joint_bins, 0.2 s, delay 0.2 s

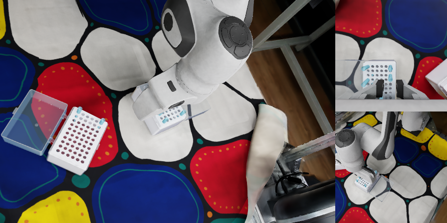R joints 5 25 -2 -130 2 155 40, 533 22 97, 0 -1 -100, 11 -99 1, 21. Camera 731 -380 761, -23 50 -83, 39 83 40

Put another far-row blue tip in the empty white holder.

128 131 128 128 128 131 128 68
